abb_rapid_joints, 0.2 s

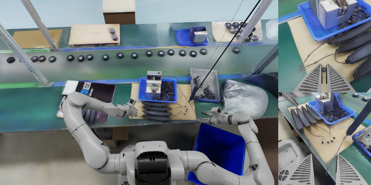R joints -110 -63 50 -104 31 -19 62, 364 -428 100, 40 49 -77, 77 -64 0, 69. L joints -61 36 153 -124 -117 -2 29, 477 75 31, 41 -28 -87, -56 -83 1, 12. Camera -95 39 1341, 49 0 -87, -4 -100 -2
T_ROB_R: MoveAbsJ [-109.9,-63.4,50.5,-103.7,30.7,-18.8,61.6], vmax, fine, tool0;
T_ROB_R: g_MoveTo 68.9;
T_ROB_L: MoveAbsJ [-61.3,36.3,152.9,-123.5,-116.9,-1.7,28.9], vmax, fine, tool0;
T_ROB_L: g_MoveTo 12.4;

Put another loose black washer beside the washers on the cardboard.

T_ROB_R: g_MoveTo 69.6;
T_ROB_L: MoveAbsJ [-60.4,35.7,152.5,-122.8,-116.9,-1.9,28.8], vmax, fine, tool0;
T_ROB_L: g_MoveTo 10.7;
